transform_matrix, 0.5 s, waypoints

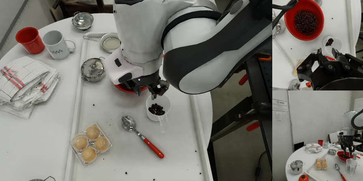R 548 62 138, -9 2 -100, -96 25 9, 39. Camera 567 308 645, 2 -45 -89, -100 -5 0
matrix: -0.250 -0.965 -0.086 0.548 -0.968 0.249 0.023 0.062 -0.001 0.089 -0.996 0.138; gripper: 0.039

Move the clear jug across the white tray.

matrix: -0.218 -0.972 -0.085 0.543 -0.976 0.217 0.020 0.064 -0.001 0.088 -0.996 0.078; gripper: 0.040
